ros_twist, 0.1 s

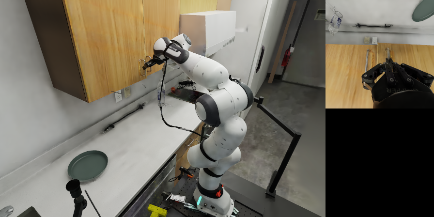R 574 -183 777, 82 6 -57, -7 100 0, 9. Camera -177 670 1145, 50 -70 -51, -81 -58 0

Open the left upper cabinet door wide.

twist: {linear: {x: -0.140, y: 0.033, z: 0.000}, angular: {x: 0.01, y: 0.02, z: -0.24}}
gripper: {position: 0.000}
